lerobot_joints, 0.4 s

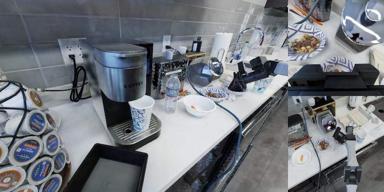R joints -31 150 146 -47 -37 -60, 572 -264 20, 74 26 -62, 53 -79 31, 33. Camera 279 623 380, 72 -49 -49, -56 -83 2
{"j1.pos": -31.4, "j2.pos": 150.1, "j3.pos": 145.8, "j4.pos": -46.9, "j5.pos": -37.3, "j6.pos": -60.3, "grip.pos": 44}

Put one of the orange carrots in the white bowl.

{"j1.pos": -31.4, "j2.pos": 150.9, "j3.pos": 146.9, "j4.pos": -47.9, "j5.pos": -36.9, "j6.pos": -60.6, "grip.pos": 29}
